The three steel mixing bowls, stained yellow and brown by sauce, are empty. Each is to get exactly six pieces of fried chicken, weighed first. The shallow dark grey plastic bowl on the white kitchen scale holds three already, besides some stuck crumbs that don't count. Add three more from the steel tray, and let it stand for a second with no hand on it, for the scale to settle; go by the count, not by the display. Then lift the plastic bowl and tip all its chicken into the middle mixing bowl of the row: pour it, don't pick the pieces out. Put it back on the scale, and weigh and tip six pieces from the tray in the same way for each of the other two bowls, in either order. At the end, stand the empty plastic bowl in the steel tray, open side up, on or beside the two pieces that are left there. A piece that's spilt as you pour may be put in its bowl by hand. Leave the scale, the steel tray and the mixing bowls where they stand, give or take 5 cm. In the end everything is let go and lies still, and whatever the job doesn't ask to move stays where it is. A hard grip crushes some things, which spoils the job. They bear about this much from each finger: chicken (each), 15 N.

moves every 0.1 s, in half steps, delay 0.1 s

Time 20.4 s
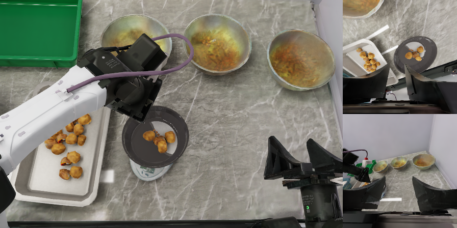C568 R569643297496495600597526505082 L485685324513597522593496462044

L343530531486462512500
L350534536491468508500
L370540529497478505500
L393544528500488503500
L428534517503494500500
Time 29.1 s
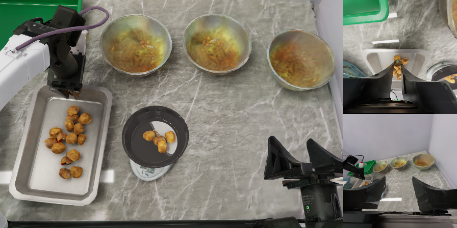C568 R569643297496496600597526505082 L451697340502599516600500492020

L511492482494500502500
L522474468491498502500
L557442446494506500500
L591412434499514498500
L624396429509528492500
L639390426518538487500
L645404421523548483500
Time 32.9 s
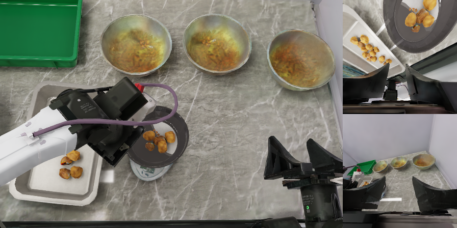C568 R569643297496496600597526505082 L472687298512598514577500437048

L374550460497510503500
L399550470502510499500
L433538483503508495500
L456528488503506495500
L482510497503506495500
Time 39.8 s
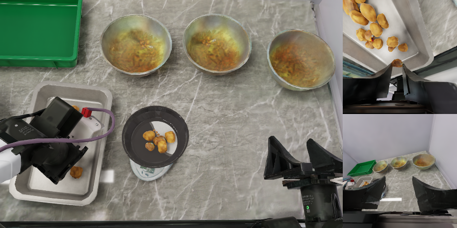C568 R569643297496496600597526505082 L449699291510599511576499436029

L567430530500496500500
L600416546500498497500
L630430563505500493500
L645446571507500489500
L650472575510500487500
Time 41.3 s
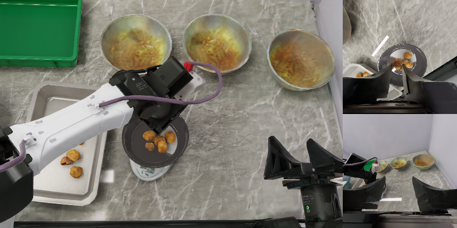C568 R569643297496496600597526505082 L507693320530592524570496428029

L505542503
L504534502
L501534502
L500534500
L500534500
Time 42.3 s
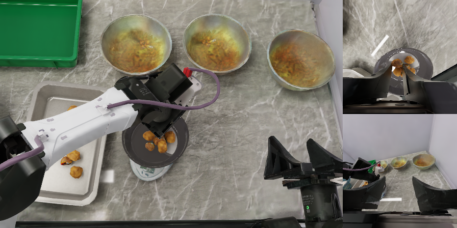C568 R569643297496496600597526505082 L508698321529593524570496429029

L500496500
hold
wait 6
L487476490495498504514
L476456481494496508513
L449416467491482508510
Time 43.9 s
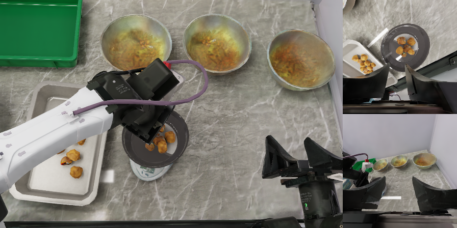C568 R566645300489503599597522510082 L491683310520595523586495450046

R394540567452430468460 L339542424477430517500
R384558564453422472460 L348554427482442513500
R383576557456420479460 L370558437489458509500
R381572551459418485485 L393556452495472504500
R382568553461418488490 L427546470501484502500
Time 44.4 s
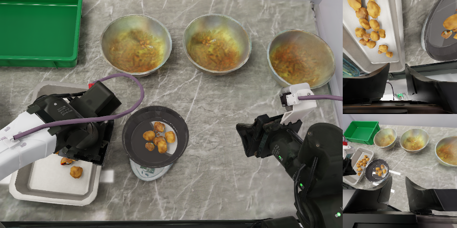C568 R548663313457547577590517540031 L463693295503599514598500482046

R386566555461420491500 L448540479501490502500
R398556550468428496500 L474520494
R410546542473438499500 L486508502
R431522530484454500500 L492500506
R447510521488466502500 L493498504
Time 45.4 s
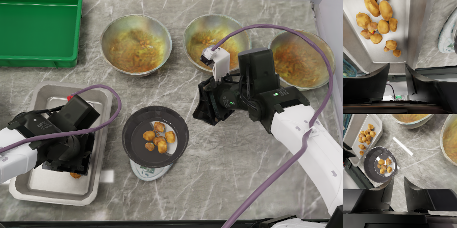C568 R529681327436570533568530567030 L456698293502599515599500487046

R488484492501492504500
R489486493501494504500
R493490495
R496494495
R499496498
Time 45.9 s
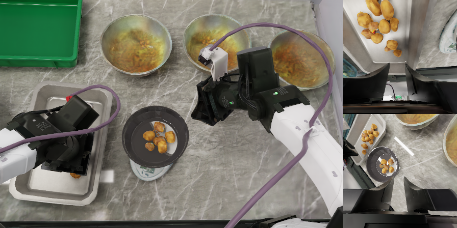C568 R527680326434569531565531569030 L456698292501599515599501487046

R500496500
R501496502
R501496502
R501496502
hold
R501496502
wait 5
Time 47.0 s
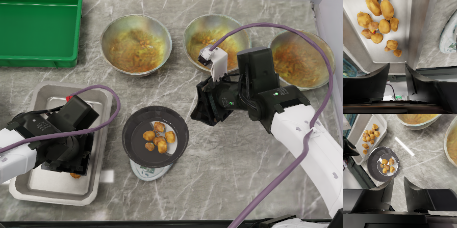C568 R527680325434568531565531570030 L456698292501599515599501487046

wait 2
R480510517503502500500
R460518534504504502500
R444538539504504502500
R439562539
R455578525499506498500
R471584509497506497500
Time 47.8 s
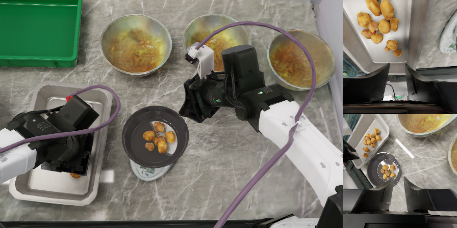C568 R519682329432566531562530572030 L456698292501599515599501487046

R488582495495506497500
R495578488490506495500
R499564490490506495500
R502552490490506495500
R505546490490506495494
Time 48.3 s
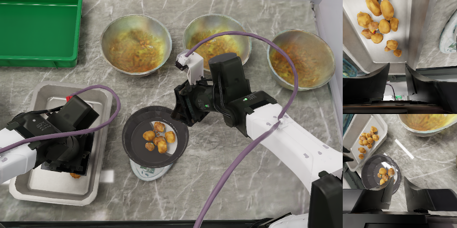C568 R516690329432566532562529572030 L456698292501599515599501487046

R505544490490506495494
R505544488489504493489
R507544486489504493489
R507544486489504493489
R507540489490504495491
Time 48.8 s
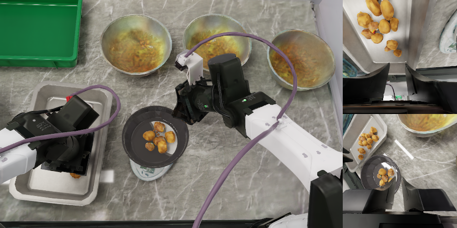C568 R516692329433567532563530572013 L456698292501599515599501487046

R505526493492504496492
R502508499497502500494
R498498501500500500495
R498496501
R497496500
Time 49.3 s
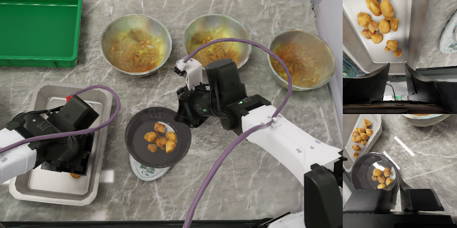C568 R517696328435569531565531569004 L456698292501599515599501487046

R497496500
R497496500501500502504
R498496501
R498496501
R498496501
R498496501
R498496501
R498496501
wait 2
R508472501505500493500
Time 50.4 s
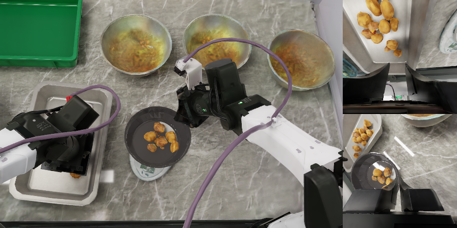C568 R516696328435569531565531569004 L456698292501599515599501487046

R518446503508500488500
R535412520516500479500
R548378541526498472500
R568368584536500472500
R590380610539504469500
R619406630538510468500
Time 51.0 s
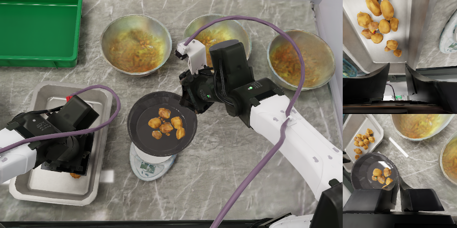C568 R520679335440570539567517572004 L456698292501599515599501487046

R628428641537514463500
R629446645535516457500
R629448645536516453500
R631436651544518447500
R636422654551520443500
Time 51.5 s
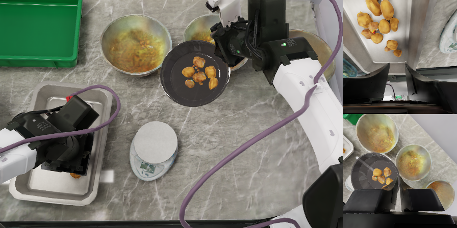C568 R542664365460567563575484564004 L456698292501599515599501487046

R638414656558524435500
R636408660565526429500
R623408645568526426500
R609408628571526424500
R578396586571524429500
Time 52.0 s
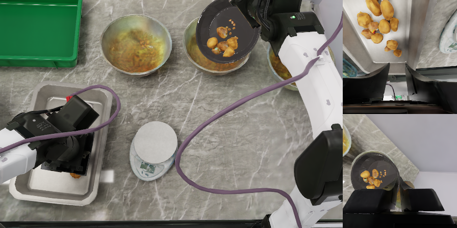C568 R560655390489552585567441545004 L456698292501599515599501487046

R553382550574524432500
R520408512565520437500
R491426487559516440500
R471432472556512442500
R470428468557512446500
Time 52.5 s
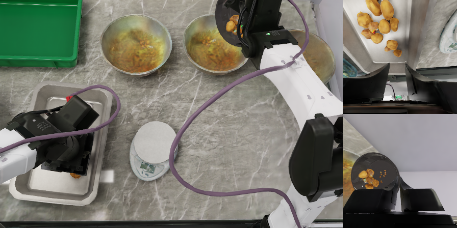C568 R561654395506528596541412523004 L456698292501599515599501487046

R475424464559514450500
R478426458558516451500
R477428454556516452500
R473436452553516455500
R471452451551514454500
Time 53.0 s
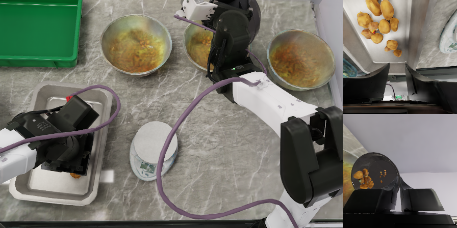C568 R550650388509500600514401499004 L456698292501599515599501487046

R469472451546514456500
R463488450542512454500
R460492450542510454500
R456498451536498453500
R456506454528488453500
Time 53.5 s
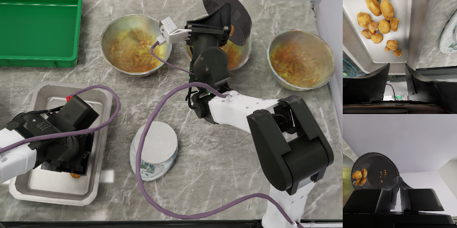C568 R539653380505478597488403479004 L456698292501599515599501487046

R476520463513486460500
R488530473501486467500
R496526485499492480500
R500516494498496486500
R504502499502500493500
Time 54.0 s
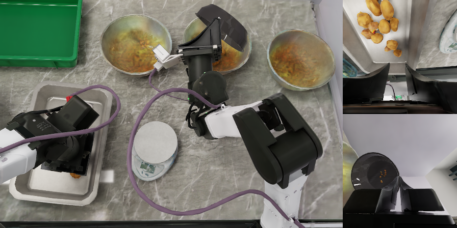C568 R536658375492477597474407475004 L456698292501599515599501487046

R507500502502502493500
R508502501502504493500
R510502502500504494500
R508504501
R506506500
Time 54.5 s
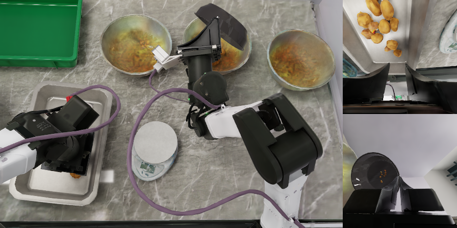C568 R535658375492476597473407474004 L456698292501599515599501487046

R504506502
R504506502
R504504502
R504502502
hold
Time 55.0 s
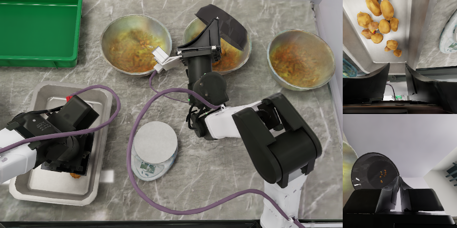C568 R535658375492476597471408475004 L456698292501599515599501486046

hold
hold
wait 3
R507500502481508518500
R515502505464516535500
R517488486441524566500
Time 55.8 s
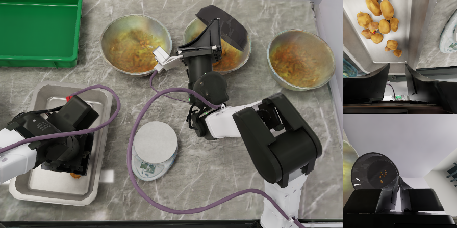C568 R536660376493480598472406479004 L456698292501599515599501486046

R516456463429530589500
R494434429423524607500
R481446403417516615500
R470496381399506620500
R458530358386498626500
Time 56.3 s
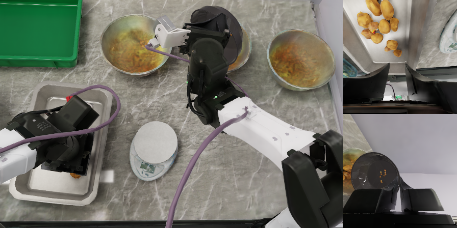C568 R537650371504514599520403513004 L456698292501599515599501486046

R437552336379492632500
R420556316377488639500
R408568311379488639500
R404580319383488628500
R412606349399490604500
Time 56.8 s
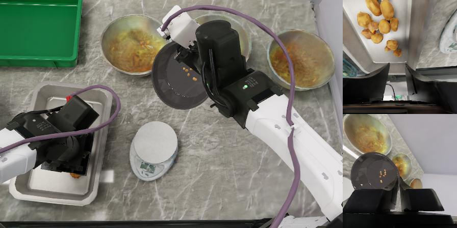C568 R527657351473556578565450558004 L456698292501599515599501486046

R419628374412490585500
R436638394431490561500
R445614420453492550500
R459582458477496535500
R473570484490500522500
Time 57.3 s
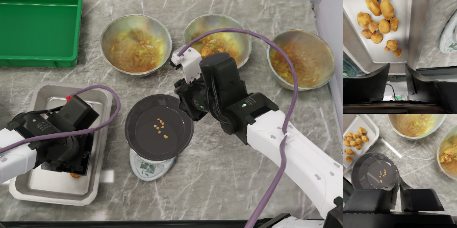C568 R518685330446571546572509569004 L456698292501599515599501486046

R483552496495500512500
R490540498495500507500
R490518498497500505500
R493508498
R495504497
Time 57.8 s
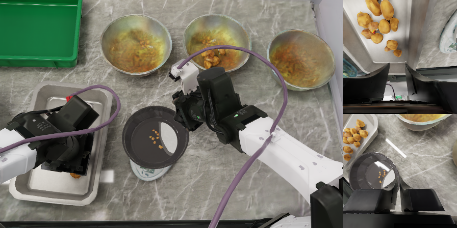C568 R516694328443570543571516569004 L456698292501599515599501486046

R496504495
R498504494
R498504494
R498504494
R498504494
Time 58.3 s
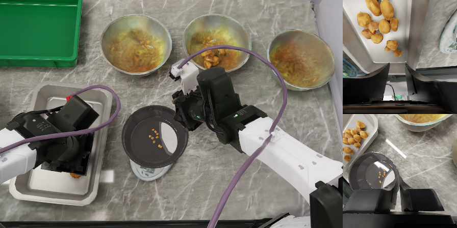C568 R516694328443570543571516568004 L456698292501599515599501486046

R498504494
R499502496
hold
hold
R500502494497500500526 L504512507503490497500
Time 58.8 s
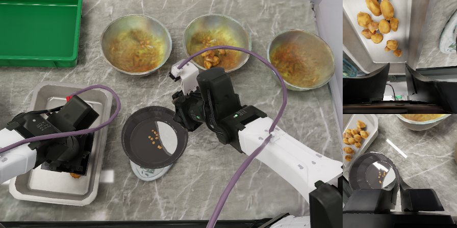C568 R516695328442570542571518568004 L456698292501599515599501486046

R504504492496500498526 L506526513505482496500
R511486488492498496522 L506542513505482496500
R515468484490498495500 L502550512503484497500
R531420490490500498500 L501548510502488499500
R541366505497502503500 L499542508502490499500
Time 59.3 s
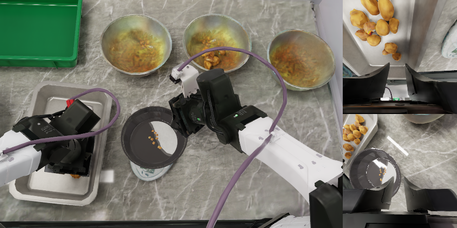C568 R517696325443573538571520567029 L457704292501599515600500491046

R581356512503512510500 L499532511504492499500
R616376501506520513500 L498528510504492499500
R648428479499526511500 L496522508503494500500
R657464469492528509500 L496520508503494500500
R641486462488524508500 L495516507501494502500
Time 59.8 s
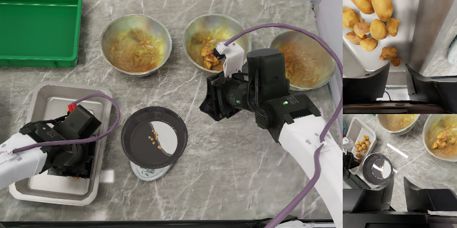C568 R536676329445568549580525555029 L457710292502599515600500491046

R624494463488520505500 L495516507501494502500
R585492470493512504500 L494514505501494502500
R560488478497508503500 L493514504501494502500
R527486482 L493512504500494503495
R511484485 L493512504500494503495
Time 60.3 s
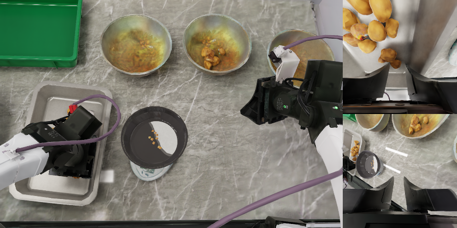C568 R559676327452570553587533536029 L457711293502599515600500491046

R501484489504494499500 L493512504500494503495
R499482490506494498500 L491512502498494501495
R501482492506494498500 L491512502498494501495
R501482492506494498500 L493512501498494501495
R501484492506496498500 L493512501498494501495
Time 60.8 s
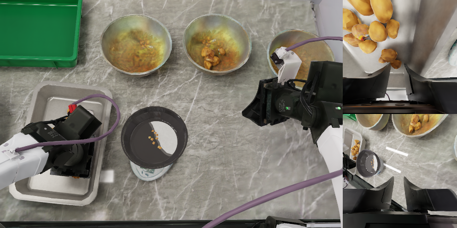C568 R559675326451569553587532538029 L457711293502599515600499492038

R502486496 L496512501500494503495
R500490500 L496512501500494503495
R500496503 L494512500498496501495
R501498504 L494512500498496501495
R501498504 L494512500498496501495
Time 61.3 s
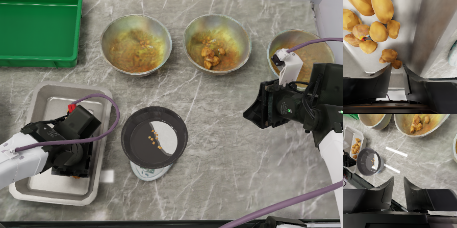C568 R559674325451569553586531540029 L457711293502599515600499492032

R501498504 L494512500498496501495
R501498504 L494512500498496501495
R501498504 L494512500498496501495
R501498504 L496512498498496501495
R501498504 L496512498500496503495
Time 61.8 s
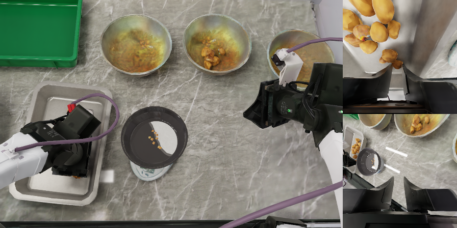C568 R559674325451569553586531540029 L457711293502599515600499493027

L492500494495496504508
L487486488494496505500
L486466486494496505500
L486444486492496506500
L495424497500496503500
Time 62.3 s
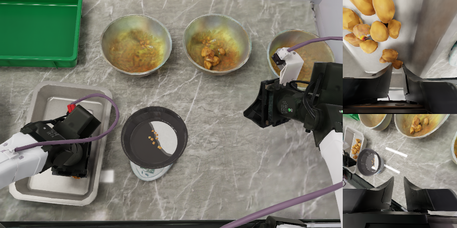C568 R559673325451568554586531540029 L456711292501599514600500493027

L507408515507496496500
L510422518510496494500
L505446509506498498500
L498466501
L498472501
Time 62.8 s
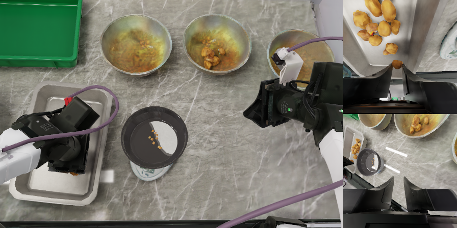C568 R559674325451569553586531540029 L456702293501599514600500493027

L501472504
L504472507506498498500
L505476509506498498500
L501482504
L500490503
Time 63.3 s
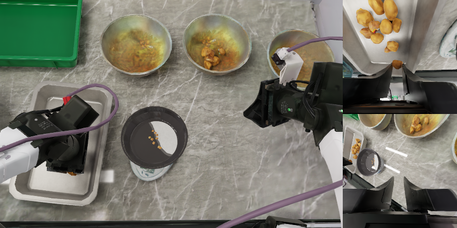C568 R559674325451569553586531540029 L456699293501599514600500494027

hold
hold
hold
hold
L513482500498500501500
L524462498495500504500
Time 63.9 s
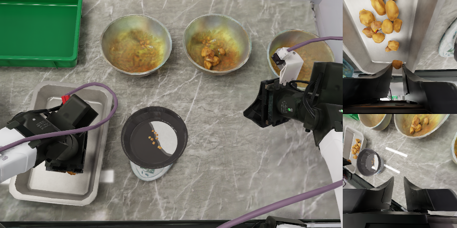C568 R559674325451569554586531540029 L456698293500599515600501495027

L566430512498512501500
L600416522500526500500
L635426532503544497500
L651444539506558495500
L658482541510566494500
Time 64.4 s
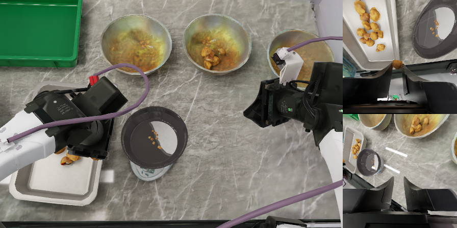C568 R559674325451569554586531540029 L478681301509597521597496478027

L661510544513572491500
L629556535509558492500
L607586530508544491500
L567598520505526493500
L542600512502516496500
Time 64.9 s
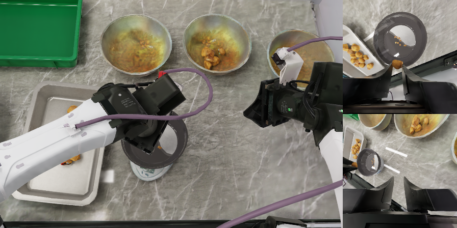C568 R559674325451569554586531540029 L501687307519595523586495450027

L518590500497510500500
L509578495494508502500
L509556495496508501500
L506542495496508501500
L505536493496508501500
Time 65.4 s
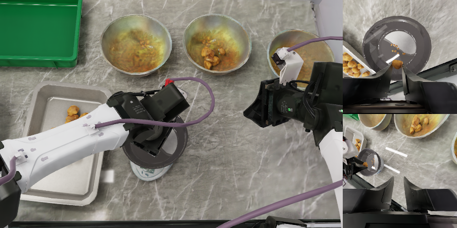C568 R559674325451569554586531540029 L502695308519595523586496449027

L504534492496508501500
L502534490497508503500
L501534492495508504500
L501530492495506504500
L502520493496506501500
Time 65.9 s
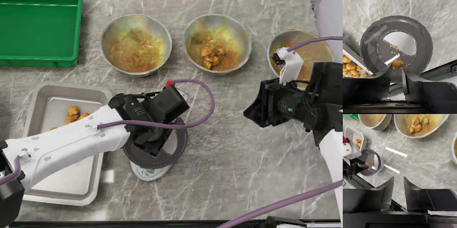C568 R559674325451569554586531540029 L502699307518596522585496447027

L502508496
hold
L503494500
L501494502
L500494500
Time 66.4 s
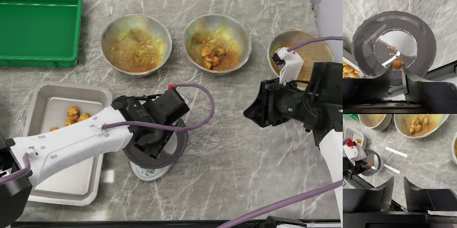C568 R559674325451569554586531540029 L502700306518596520584495446027

L498494501
L500494500
L498494501
L498496501
L498496501
L500496500
L492476494498500504514
L481458487495500510513
L468414487495504510510
L459374492497508505500
L422386495498514504506
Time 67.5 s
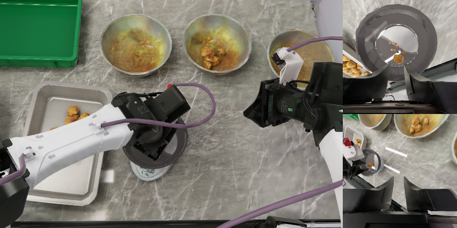C568 R559674325451569554586531540029 L500696305515597518584497445040

L385414495498520504506
L349468495495520510505
L333514489492520515500
L341550486492520515500
L354564485493518511500
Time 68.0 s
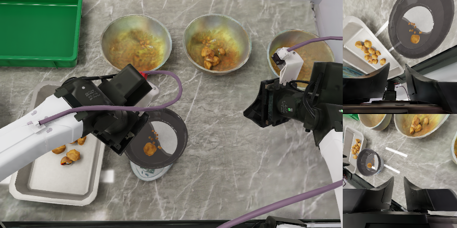C568 R559674325451569554586531540029 L475685304513598515579499438045

L380564492497514505500
L405560499501510502500
L437548503502506499500
L457538499502502499500
L479520503
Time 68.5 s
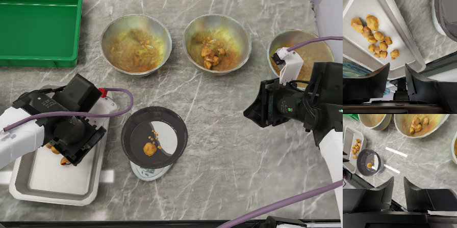C568 R559674325451569554586531540029 L456696301509599510577500436045

L493508504
L497502505
L498502504
L496502501
L496502498
